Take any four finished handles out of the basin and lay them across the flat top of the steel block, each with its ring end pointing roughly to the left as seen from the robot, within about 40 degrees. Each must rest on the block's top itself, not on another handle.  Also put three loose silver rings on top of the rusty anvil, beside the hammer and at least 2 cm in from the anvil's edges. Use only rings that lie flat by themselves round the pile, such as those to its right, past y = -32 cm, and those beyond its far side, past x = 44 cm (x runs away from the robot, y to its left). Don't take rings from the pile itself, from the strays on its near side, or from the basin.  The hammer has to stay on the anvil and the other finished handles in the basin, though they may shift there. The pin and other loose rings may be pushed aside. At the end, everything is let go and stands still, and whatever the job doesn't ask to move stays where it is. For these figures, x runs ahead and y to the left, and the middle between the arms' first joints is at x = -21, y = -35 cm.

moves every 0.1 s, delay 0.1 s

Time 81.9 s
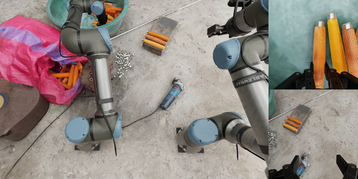C562 R592637392500587550600501498087 L435739515500600500539500592027

hold
hold
L501487500
L501475500
L501452501502501500490
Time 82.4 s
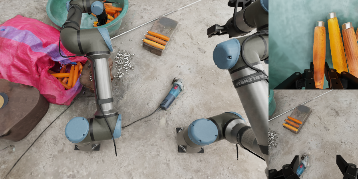C562 R592637392500587550600501498087 L435737514500600500539500592027

L502437501505501501490
L505425500506502501490
L507423499507502501490
L513423498507502500490
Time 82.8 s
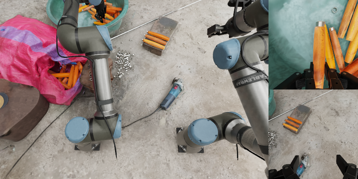C562 R592637392500587550600501498087 L437715514500600505540496591027

L517423497507501500490
L529427493507501500490
L537432491507502500490
L553449486504502500490
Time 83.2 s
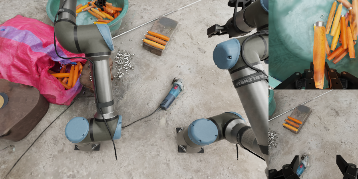C562 R592637392500587550600501498087 L444688513500599513542488590027

L561464483501502500490
L569487481499502499490
L570500481499503499490
L571517481498503499490
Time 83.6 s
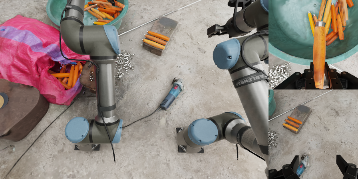C562 R592637392500587550600501498087 L467678507501599514544487589027

L569524481498503499490
L567529481498502499490
L567530481498502499490
L567531482498502499490
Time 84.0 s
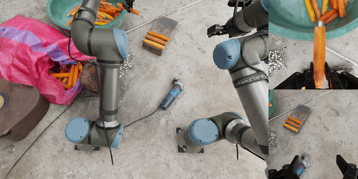C562 R592637392500587550600501498087 L493687500503599511547489588027

L566534483497503499490
L566536485498502499490
L566537487499502499490
L565538490
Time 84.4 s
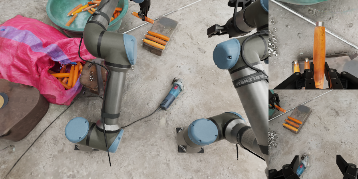C562 R592637392500587550600501498087 L517699494504600508549491586027

L564540491
L562541495501501500490
L560542496
L539540499
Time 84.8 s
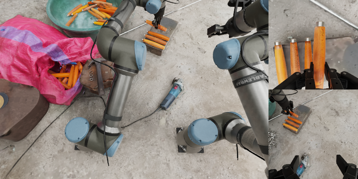C562 R592637392500587550600501498087 L541714491505600508551490586027

L520537500
L503524501
L502514500
L500504500
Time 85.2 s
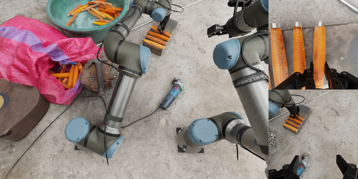C562 R592637392500587550600501498087 L548725491505599509551490586027

hold
hold
hold
L500501501500500500514
L500501501500500500508
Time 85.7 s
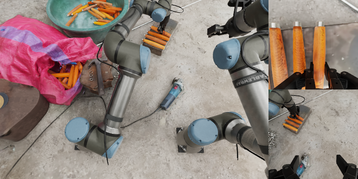C562 R592637392500587550600501498087 L548725491505599509551490586027

L500489501500500500508
L500478500
L496459493500500500506
L492447487500500500506
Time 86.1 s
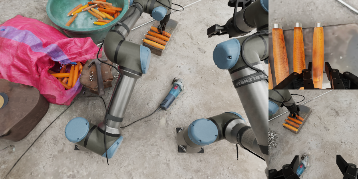C562 R592637392500587550600501498087 L548722491505600508551490586034

L486448479501500499522
L483460475501500499516
L485476480501500500519
L491484488500500500506
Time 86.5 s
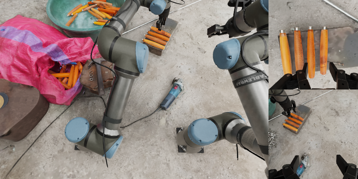C562 R592637392500587550600501498087 L544706483505599509551490585055

L496493497
L498495498
L499497501
L499498501
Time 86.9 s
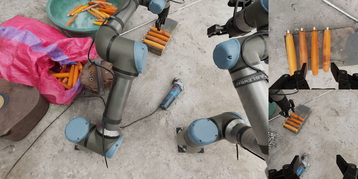C562 R592637392500587550600501498087 L543704481505600508551490586060

L499497501
L499497501
L499498501
hold
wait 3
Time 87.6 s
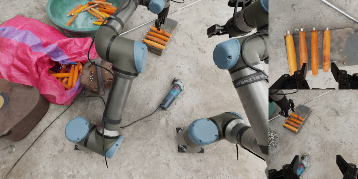C562 R592637392500587550600501498087 L542703481505599509551490586060

hold
hold
hold
hold
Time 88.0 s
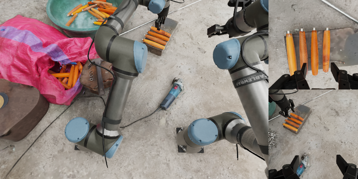C562 R592637392500587550600501498087 L542703481505599509551490586060

hold
hold
hold
hold
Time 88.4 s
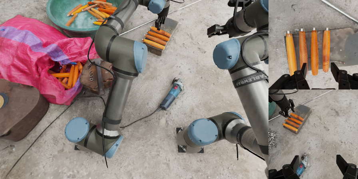C562 R592637392500587550600501498087 L542703481505599509551490586060

done
